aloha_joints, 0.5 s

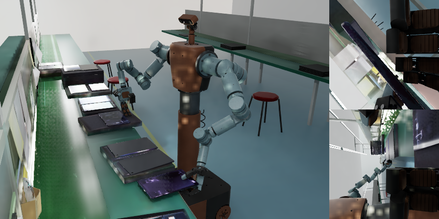R joints 127 -67 63 101 59 -110 -43, 351 -285 153, 21 95 25, 43 -32 85, 142, tips -79 -43 124, -124 -201 94, -99 -214 89, -14 -82 62, 5 -92 52. L joints -117 -38 -22 82 2 -57 -40, 455 580 10, 86 -40 32, 42 19 -89, 8, tips -72 85 98, -72 115 108, -40 99 90, -12 83 63, 8 92 53. Torso joints 137. Base. Camera 1182 1666 858, -48 -81 -34, -86 51 0
[-2.045, -0.667, -0.384, 1.433, 0.034, -0.990, -0.701, 0.06, -0.072, 0.085, 0.098, -0.072, 0.115, 0.108, -0.040, 0.099, 0.090, -0.012, 0.083, 0.063, 0.008, 0.092, 0.053, 2.223, -1.175, 1.097, 1.766, 1.028, -1.926, -0.755, 0.98, -0.079, -0.043, 0.124, -0.124, -0.201, 0.094, -0.099, -0.214, 0.089, -0.014, -0.082, 0.062, 0.005, -0.092, 0.052, 0.137, 0.000, 0.000, 0.000]

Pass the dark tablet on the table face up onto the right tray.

[-2.181, -0.523, -0.336, 1.822, -0.143, -1.276, -0.592, 0.00, -0.072, 0.085, 0.098, -0.072, 0.115, 0.108, -0.040, 0.099, 0.090, -0.012, 0.083, 0.062, 0.008, 0.092, 0.053, 2.472, -1.249, 1.027, 1.321, 1.019, -1.832, -0.948, 1.00, -0.079, -0.043, 0.124, -0.123, -0.201, 0.095, -0.099, -0.214, 0.089, -0.014, -0.082, 0.062, 0.005, -0.092, 0.052, 0.137, 0.000, 0.000, 0.000]
